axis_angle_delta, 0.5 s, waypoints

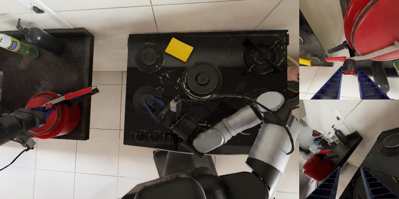R 371 -4 124, 83 55 -6, 40 -68 -61, 48. L 452 386 230, 26 -25 -93, 45 88 -11, 33. Camera 280 -100 896, 11 12 -99, -31 -94 -15

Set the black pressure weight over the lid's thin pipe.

right rotation: -0.26 0.97 -0.02 0.1; gripper: 4.8
left position: 0.5 7.0 1.9; rotation: -0.03 -0.89 0.46 12.4; gripper: 0.0
